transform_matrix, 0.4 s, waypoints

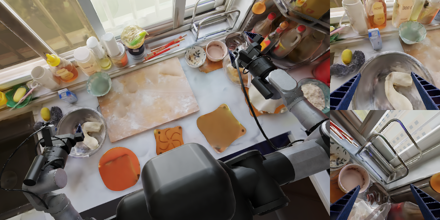R 493 -529 201, 94 3 -34, 27 -65 71, 103. L 435 323 164, 77 -22 -60, -25 -97 2, 103. Camera 132 -9 1065, 22 -10 -97, -39 -92 0
right matrix: 0.196 0.275 0.941 0.493 0.759 -0.650 0.032 -0.529 0.621 0.708 -0.336 0.201; gripper: 0.103
left matrix: 0.586 -0.253 0.770 0.435 -0.134 -0.967 -0.216 0.323 0.799 0.024 -0.601 0.164; gripper: 0.103

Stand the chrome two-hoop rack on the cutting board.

right matrix: 0.125 0.275 0.953 0.596 0.971 -0.233 -0.060 -0.527 0.205 0.933 -0.296 0.222
